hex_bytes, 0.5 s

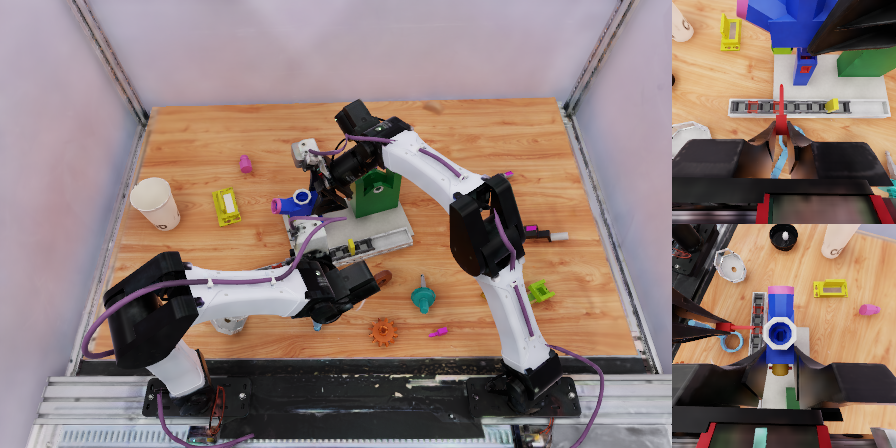R -80 819 540, -82 52 -25, -29 0 96, 34. L -88 864 418, -25 50 83, 96 1 29, 15. Camera 955, -3 86 51, 100 4 0

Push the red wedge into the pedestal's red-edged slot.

8027F680F800800800FFF7FA8037FF7FD7F77FFFFF
